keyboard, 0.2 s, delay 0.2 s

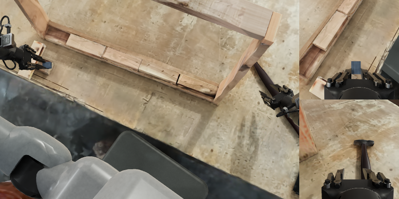R 447 1232 356, -24 76 60, 85 -13 50, 49. L -405 1211 445, 43 90 4, 11 -1 -99, 24. Camera 1310, 0 97 25, 100 0 0

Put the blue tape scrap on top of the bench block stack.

R> d5 w4 L> a28 r1 w10 q3 x24
